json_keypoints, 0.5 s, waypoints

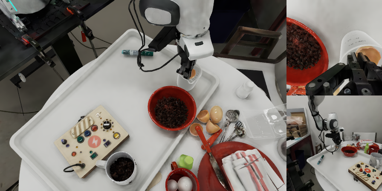R 647 167 74, 15 0 -99, -13 99 -2, 5. Camera 782 -222 659, -31 34 -89, 75 66 -1
{"arm": {"points": [629.1, 166.9, 192.7, 648.8, 154.4, 74.3, 645.5, 179.3, 73.8]}}

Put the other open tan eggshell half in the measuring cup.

{"arm": {"points": [629.1, 167.0, 192.7, 649.8, 146.9, 74.5, 644.5, 186.8, 73.6]}}
